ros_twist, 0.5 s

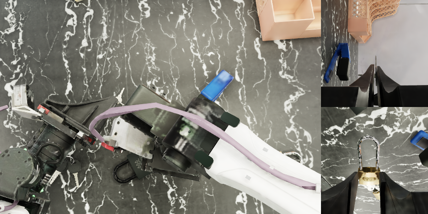R 218 -49 87, -2 13 -99, 96 -26 -5, 29. L 330 84 135, 80 -59 -3, 2 -1 100, 1. Camera 160 10 750, 24 -3 -97, -10 -100 1

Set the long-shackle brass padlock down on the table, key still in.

right_twist: {linear: {x: 0.017, y: -0.012, z: 0.022}, angular: {x: -0.06, y: 0.00, z: -0.71}}
right_gripper: {position: 0.000}
left_twist: {linear: {x: 0.000, y: 0.000, z: 0.000}, angular: {x: 0.00, y: 0.00, z: 0.00}}
left_gripper: {position: 0.000}
